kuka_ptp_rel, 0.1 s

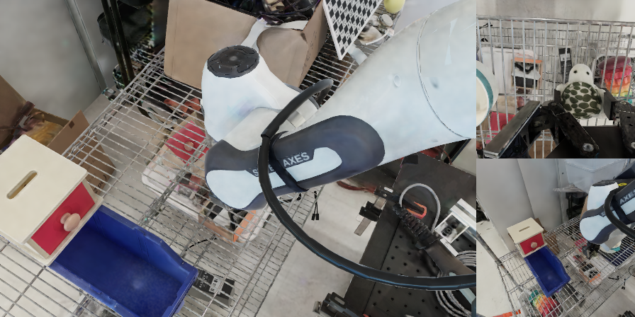R joints 25 35 -18 -111 20 143 -13, 613 79 113, -1 3 -100, -11 99 3, 51. Camera 393 402 847, 29 -45 -84, -84 -54 0

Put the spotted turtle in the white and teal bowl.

PTP_REL {A1 -1.00, A2 0.66, A3 -0.50, A4 0.99, A5 0.58, A6 -0.85, A7 1.52}
GRIP(11.4)
